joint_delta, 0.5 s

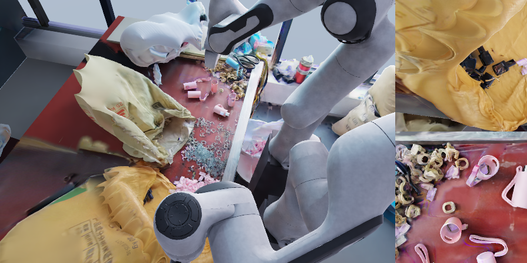R joints -36 -13 2 -152 -2 141 -159, 345 -392 221, 2 -5 -100, 16 99 -4, 38. L joints 14 -33 21 -152 13 119 69, 298 361 312, 0 -1 -100, 2 -100 1, 78. Camera 248 471 1002, 11 -53 -84, -98 -20 0

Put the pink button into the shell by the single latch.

R518517492521522470481501
